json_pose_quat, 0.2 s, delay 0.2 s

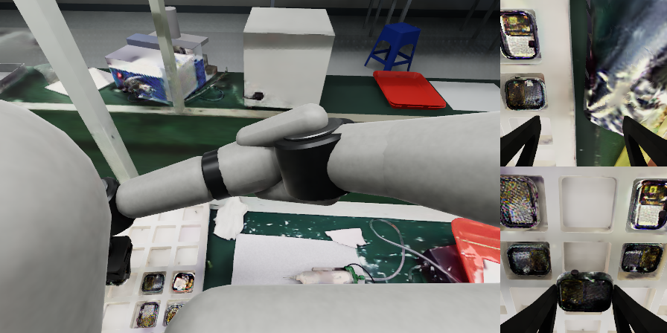R 251 330 75, -1 1 -100, -5 100 1, 45. L 243 523 77, 0 0 -100, -3 100 0, 69. Base. Camera 63 60 580, 69 0 -72, -1 -100 0
{"right": {"position": [0.251, 0.330, 0.075], "rotation": [0.004, 0.027, -1.000, -0.003], "gripper": 0.045}, "left": {"position": [0.243, 0.523, 0.077], "rotation": [0.001, -0.015, 1.000, -0.001], "gripper": 0.069}, "base": [0.000, 0.000, 0.000]}

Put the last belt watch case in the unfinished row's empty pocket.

{"right": {"position": [0.249, 0.332, 0.063], "rotation": [0.000, 0.030, -1.000, -0.004], "gripper": 0.032}, "left": {"position": [0.243, 0.524, 0.077], "rotation": [0.001, -0.016, 1.000, -0.001], "gripper": 0.070}}
